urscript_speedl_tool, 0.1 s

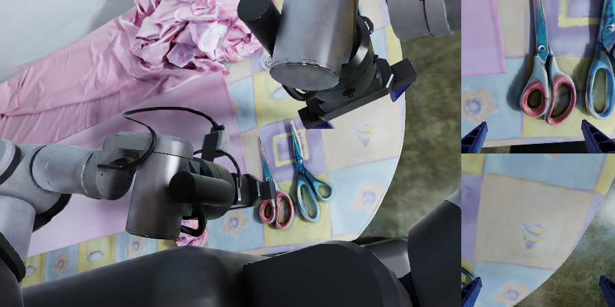R -53 587 169, 0 100 0, 95 0 33, 103. L -267 613 28, -1 100 2, 99 1 13, 83. Camera 708, -45 88 17, 89 45 0

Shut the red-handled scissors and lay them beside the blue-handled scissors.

speedl(in_tool([0.000, 0.000, 0.000, 0.00, 0.00, 0.00]), a=5) # right
rq_move(1) # right
speedl(in_tool([0.052, -0.045, -0.095, 0.00, 0.00, 0.00]), a=5) # left
rq_move(0) # left
